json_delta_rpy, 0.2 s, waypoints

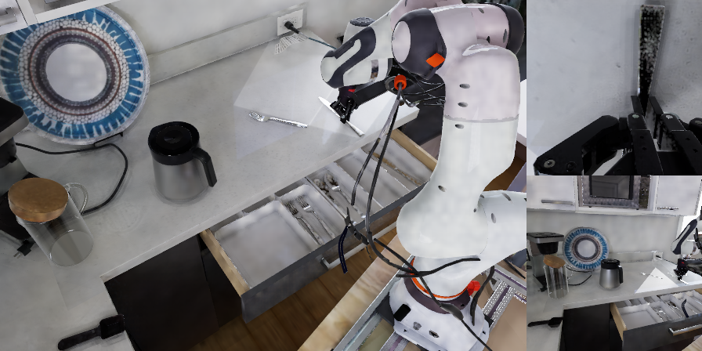R 508 -368 14, -1 -1 -100, 20 98 -1, 12. Camera -39 558 936, 46 -46 -76, -71 -71 0

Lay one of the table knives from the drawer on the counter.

{"arm": {"position": {"x": 3.5, "y": 2.3, "z": 0.8}, "rotation": {"roll": 0.8, "pitch": -0.2, "yaw": -0.1}, "grip": 0.00}}
